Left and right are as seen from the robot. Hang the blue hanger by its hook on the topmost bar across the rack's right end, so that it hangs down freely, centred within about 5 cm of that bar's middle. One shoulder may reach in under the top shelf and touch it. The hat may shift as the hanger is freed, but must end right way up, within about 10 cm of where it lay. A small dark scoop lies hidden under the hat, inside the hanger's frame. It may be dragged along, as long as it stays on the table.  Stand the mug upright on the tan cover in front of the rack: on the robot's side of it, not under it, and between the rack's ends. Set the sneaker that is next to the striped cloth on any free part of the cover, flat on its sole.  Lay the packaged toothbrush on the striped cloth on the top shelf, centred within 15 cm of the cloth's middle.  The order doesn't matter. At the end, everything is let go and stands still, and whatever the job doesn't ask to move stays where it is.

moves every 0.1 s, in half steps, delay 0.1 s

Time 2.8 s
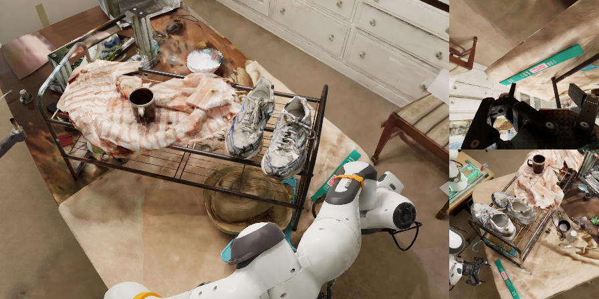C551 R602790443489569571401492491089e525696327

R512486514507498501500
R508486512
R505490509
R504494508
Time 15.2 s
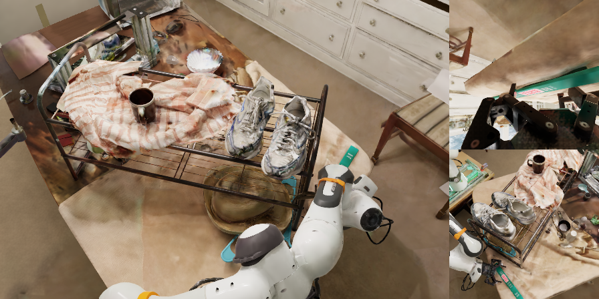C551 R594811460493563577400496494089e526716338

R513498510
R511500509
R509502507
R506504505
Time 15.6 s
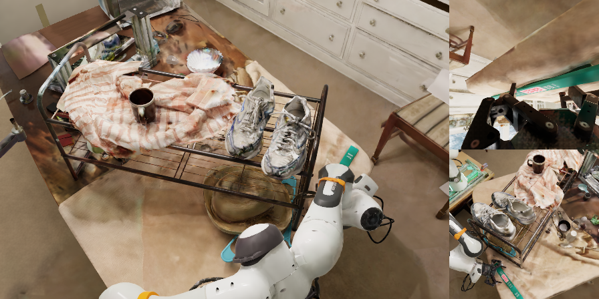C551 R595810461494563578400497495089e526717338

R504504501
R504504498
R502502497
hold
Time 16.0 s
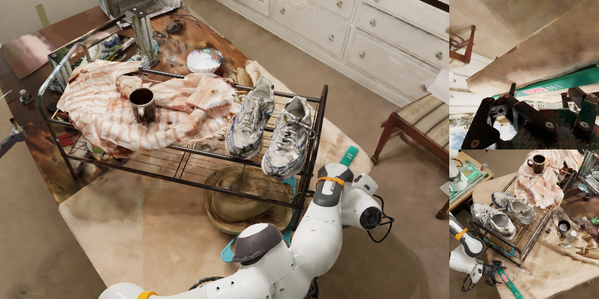C551 R596811462495563578400498495089e525718339

hold
hold
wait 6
R498498499499498502460
R498498499499498502460
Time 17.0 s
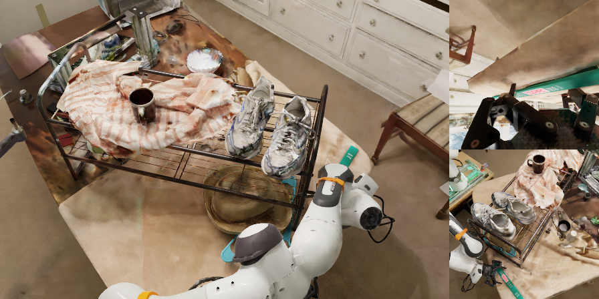C551 R596811462495563578400499495087e525718339

R498498499499498502460
R496498499500498503460
R494502498499498502460
R494504498499498502460
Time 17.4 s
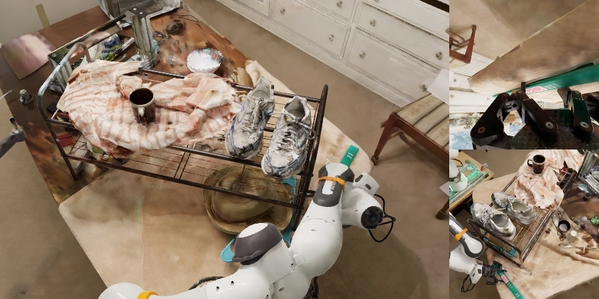C551 R596810462495563578400499495050e525718339

R495508496499498502460
R495508496499500502460
R495508496499500502467
R495508496499500502467
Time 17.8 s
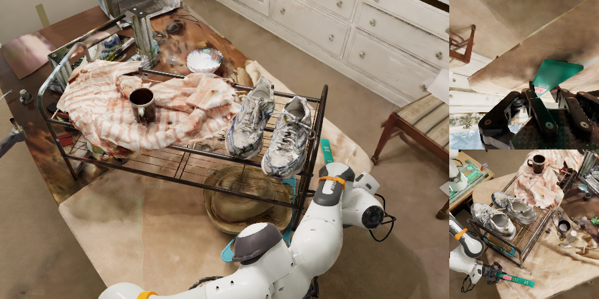C551 R596810462495563578400499494033e525717339

R495508496499500502467
R495508496
R495508496
R495508496
R494508498
R494508498
R494508498
R494508498
R494508498
R495508496
R495508496
R495508496
R495508496
R494508498
R494508498
R495508496
R495508496
R495508496
R497502495e500496500
R503484490496498502490e496480505
R515454481490496503490e490456510
R531408471486494502490e480426515
R552344467487496500490e469398519
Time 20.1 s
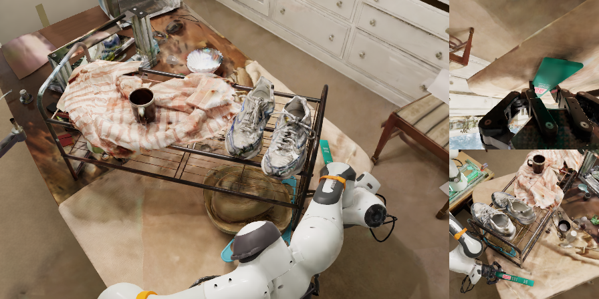C551 R597809459491567574400496492033e524713340

R565270470488500498490e455370518
R550298486e463394511
R541254487e453384508
R528216481e442376502
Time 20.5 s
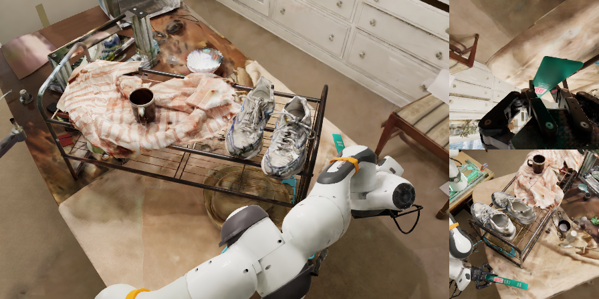C551 R606781453491572569400496492033e519698342

R517280488e453408501
R506228482508502496490e443394491
R487190474512504497490e432388482
R481260485512502497490e447416486
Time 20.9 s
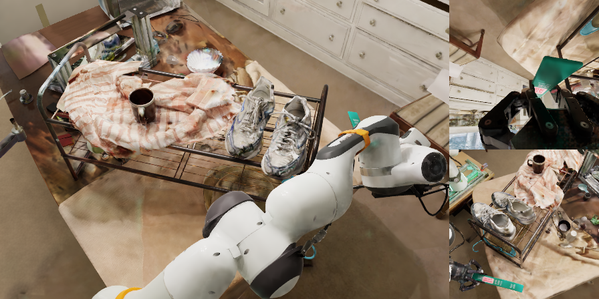C551 R610743447493572569400496494033e511683341

R463228476517500498490e437410476
R446222468518500499490e435412469
R455296480517498501490e453440478
R447294476518498499490e453442473
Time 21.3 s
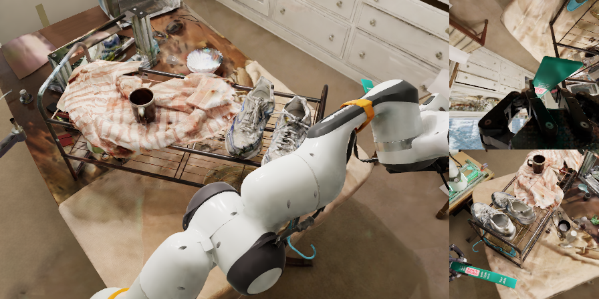C551 R606703439495569572400497496033e503670337

R446322481518496499490e459452475
R453362491517494498490e468466482
R465410505514494498490e482480491
R478454518511494499490
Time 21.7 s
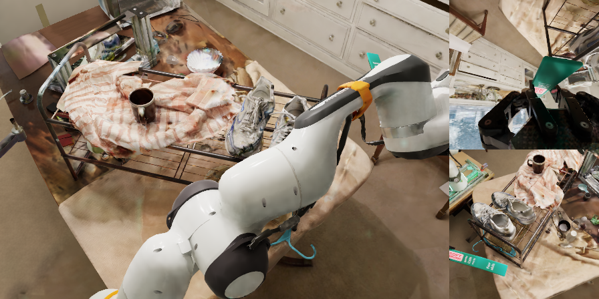C551 R600681433496566575400497497033e497664334

R486482527508494499490
R488492531508494499490
R489492530508494499490
R489490530510494497490
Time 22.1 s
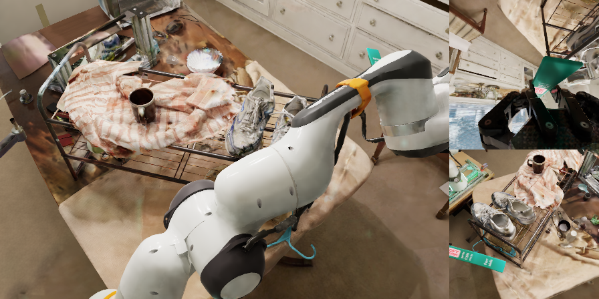C551 R599680433495565576400497496033e496663333

R493490525507494498490
R498492519505496497490
R503494510504498495490
R506496505
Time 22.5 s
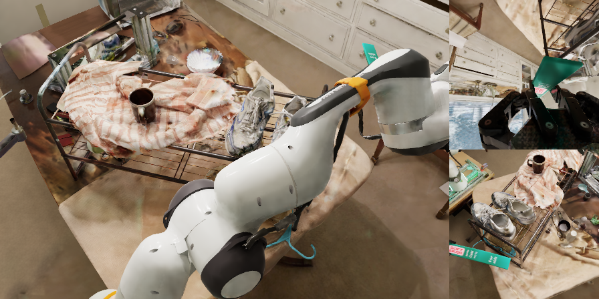C551 R597679436493563577400496494033e496663333

R508496503
R506498502
R504498501
R504500498
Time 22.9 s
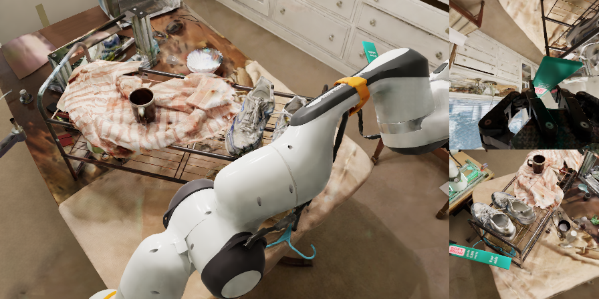C551 R598679436494563578400498494033e496663334

hold
hold
hold
hold
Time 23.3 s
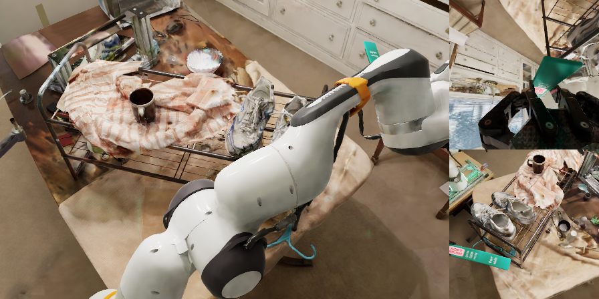C551 R599679436494563578400498494033e496663334

R464500510500498500490
R431502519498496499490
R378504528498492499490
R333508531498492499490
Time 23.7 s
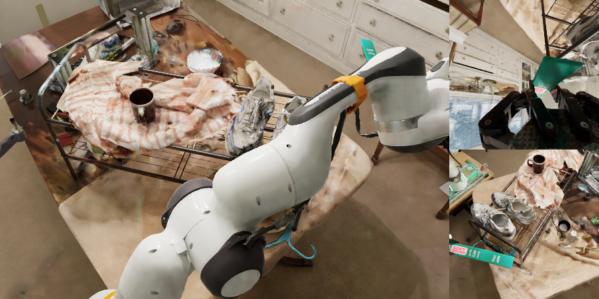C551 R594679440494562578400499493033e492660333

R302510527498490499490
R287514518497490498490
R282520508497488498490
R284526502497490498490
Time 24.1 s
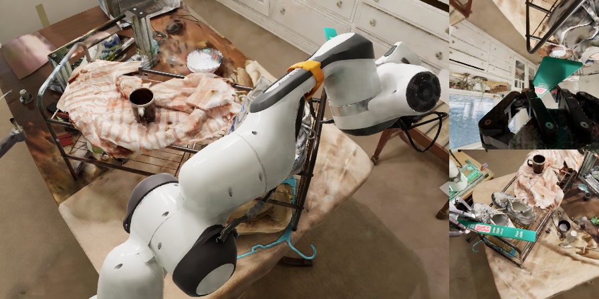C551 R569677451491561578401501487033e479652328

R288532500496490499490
R292536499496492499490
R298542501496494499490
R303548504496494499490
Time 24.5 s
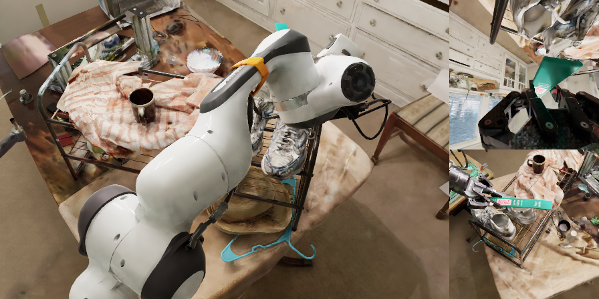C551 R539679457486561578402503481033e466646320

R309558507496496499490
R315566509494496501490
R323576511494498501490
R328582514
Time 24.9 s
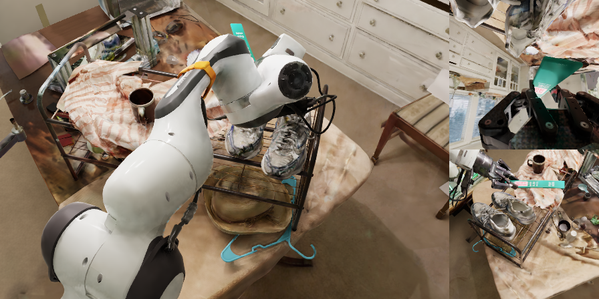C551 R511686464483561577403503476033e459644314

R335590518496500499490
R340594521
R346598524
R351598524497502500490
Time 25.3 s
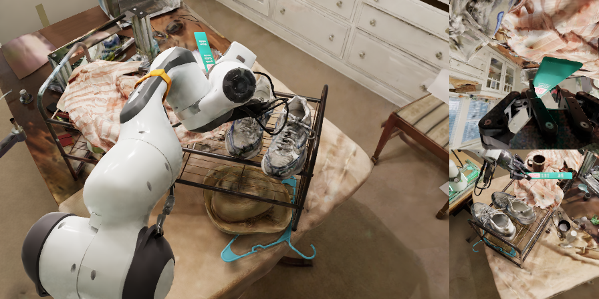C551 R486698471483562577403504475033e455644315

R372602523
R393604522
R436598510
R469590501
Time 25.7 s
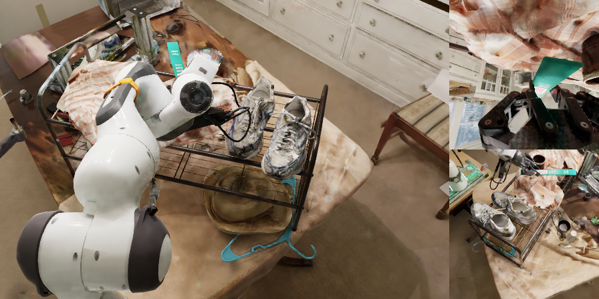C551 R467712477483562577403503475033e454644319

R493578492
R502570488
R502546488
R497528488
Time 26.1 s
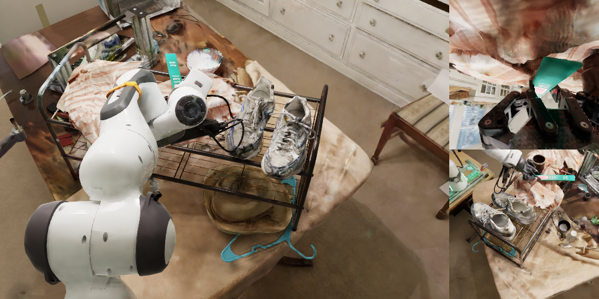C551 R467722477483562576403503476033e454645324

R494512488
R493504487
R493502487
R493502487
